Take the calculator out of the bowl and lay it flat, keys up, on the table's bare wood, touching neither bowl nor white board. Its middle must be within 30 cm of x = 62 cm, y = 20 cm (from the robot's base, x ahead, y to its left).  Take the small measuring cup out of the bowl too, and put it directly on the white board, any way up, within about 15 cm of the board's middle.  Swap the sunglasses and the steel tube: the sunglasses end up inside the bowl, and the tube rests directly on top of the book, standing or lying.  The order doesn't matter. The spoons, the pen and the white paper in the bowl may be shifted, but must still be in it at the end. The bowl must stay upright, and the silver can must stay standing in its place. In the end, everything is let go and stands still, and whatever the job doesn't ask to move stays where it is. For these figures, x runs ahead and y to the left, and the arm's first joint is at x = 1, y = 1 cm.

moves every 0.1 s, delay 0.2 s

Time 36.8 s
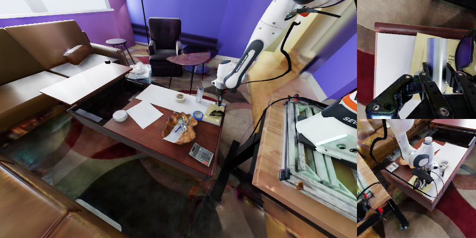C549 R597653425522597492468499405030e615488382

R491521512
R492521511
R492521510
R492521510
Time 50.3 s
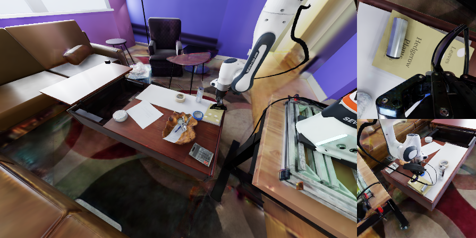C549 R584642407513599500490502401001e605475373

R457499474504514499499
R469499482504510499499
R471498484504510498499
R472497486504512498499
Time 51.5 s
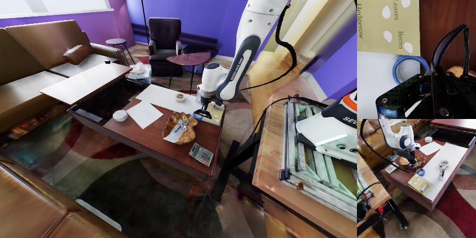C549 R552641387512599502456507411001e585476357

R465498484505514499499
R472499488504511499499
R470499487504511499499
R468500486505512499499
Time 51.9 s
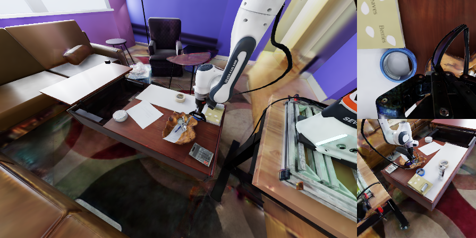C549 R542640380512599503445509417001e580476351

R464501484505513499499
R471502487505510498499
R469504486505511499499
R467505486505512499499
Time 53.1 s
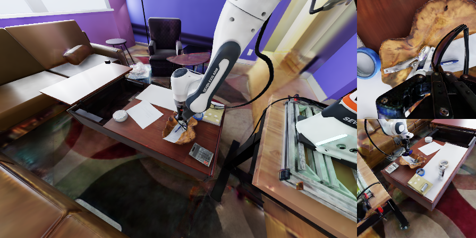C549 R513638363514599506420515442001e569481333

R475531493504507499499
R481538497503505500499
R488540501503502500499
R493540503
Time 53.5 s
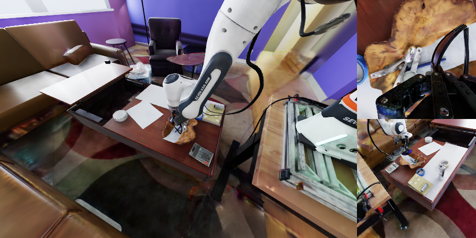C549 R507643359515599507416516449001e567488329

R494535504
R493530503
R493525502
R493521502
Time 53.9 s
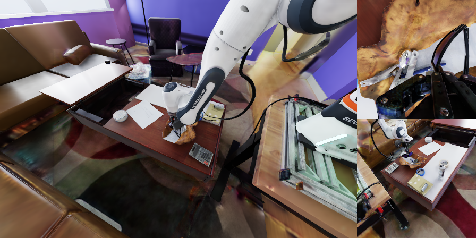C549 R507652359515599507415517449001e566496329

R494519502
R495515502
R495514502
R496514501
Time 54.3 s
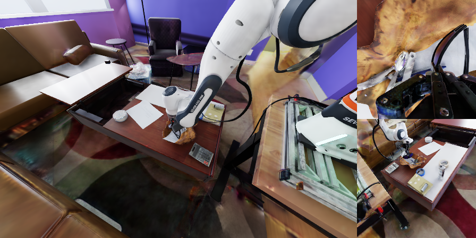C549 R506656359515599507415516449001e566501329

R496515501
R497515501
R497512501502500500527
R497510501502500500527
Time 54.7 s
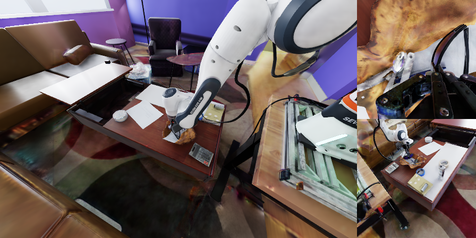C549 R506658359515599507415516449001e566503329

R497508501502500500524
R497507501502500500515
R498507501502500500507
R498506500
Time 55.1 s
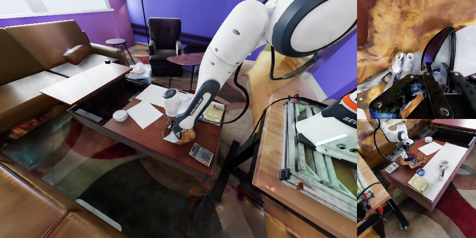C549 R505659359515599507415516450028e565505329

R499505499
R499503500
hold
hold
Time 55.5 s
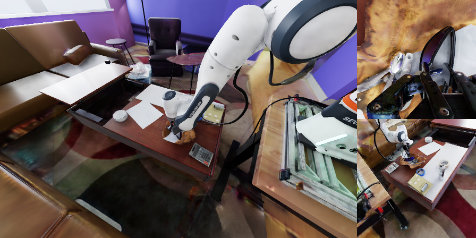C549 R505661359515598509415517450028e565506327

hold
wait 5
R498487499
R496474497
R498461503502501501507
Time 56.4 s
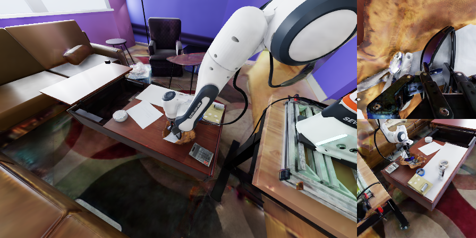C549 R505661359515598509415517450028e565506327

R502450509504501503506
R513457519508502506521
R520468524511502508516
R525480524511502509514
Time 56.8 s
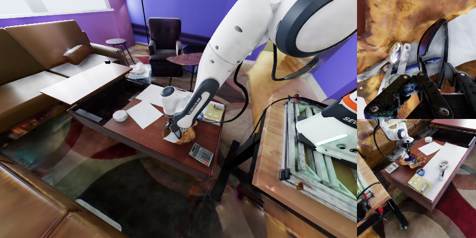C549 R501652363511599512414516451037e565501326

R523488514508501506505
R520490510507500505512
R516489509506500505512
R513488510506500505512
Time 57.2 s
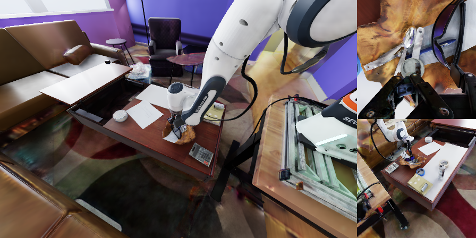C549 R506650370505598521412514455051e564496324

R512488509505500505506
R511489507505499504500
R510490504504499503500
R510491504504499503504
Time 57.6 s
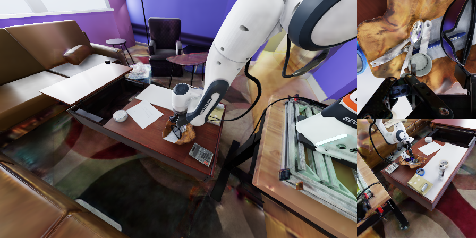C549 R508650374501597526411512457063e564496322

R509491504504499504500
R509492505504499504500
R509493503503499503500
R507494500
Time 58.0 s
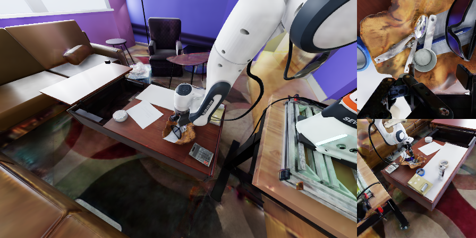C549 R509649377499596529410512458067e564496320

R506495498
R505495497
R505495497
R505495498
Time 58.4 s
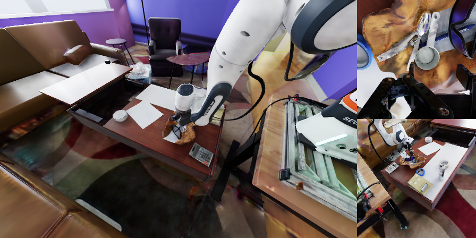C549 R510648377498595530410512458067e563496319

R505496498
R504496498
R502496498
R501495499
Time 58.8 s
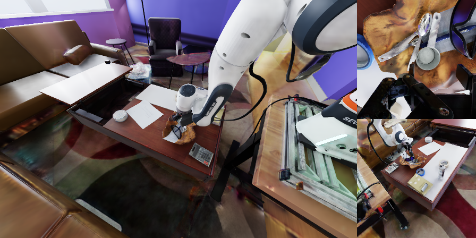C549 R511648377496595531410511457067e563496319

R500496499
R499497500
hold
hold
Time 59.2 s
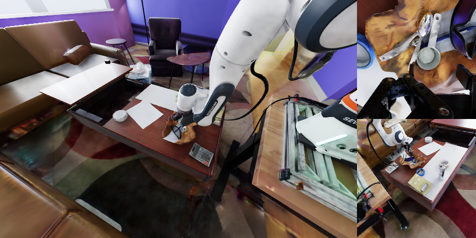C549 R511647377496595531410511457067e563495318

R501502500
R501502500
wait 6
R500508504499504502500
R500514507499507505500
R499522511500510508500
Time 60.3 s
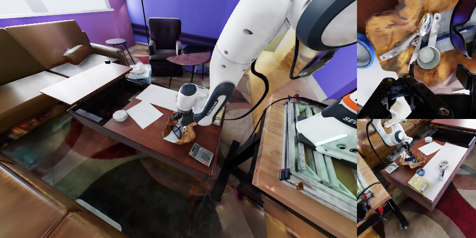C549 R511647377496595531410511457067e563495318

R497528513500512511500
R493530513500509510500
R491530512500507508500
R489523510500504506500
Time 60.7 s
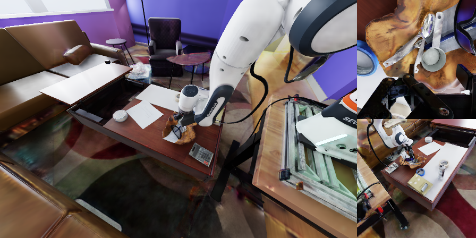C549 R513652379495595531406506467067e563498320

R488520508500502505500
R487518507500501505500
R488517506500501505500
R489516505500500504500
